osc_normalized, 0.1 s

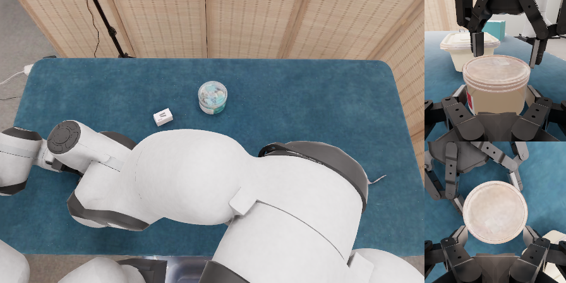R 320 289 66, 3 -1 -100, 84 -54 3, 76. L 336 326 24, -15 -96 -23, -99 15 0, 78. Camera 143 3 845, 36 2 -93, 6 -100 0

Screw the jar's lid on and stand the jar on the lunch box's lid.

[-0.009, 0.009, 0.000, -0.006, -0.005, -0.117, 0.14, 0.000, 0.000, 0.000, 0.000, 0.000, 0.000, 0.10]
